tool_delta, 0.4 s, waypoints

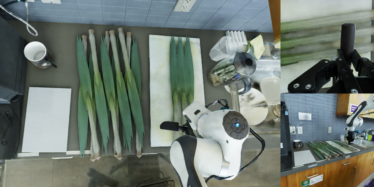R 298 778 0, 0 100 -3, -15 -2 -99, 21. Camera 998, 14 97 18, 99 -14 0

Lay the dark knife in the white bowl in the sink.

R655459495503499503479
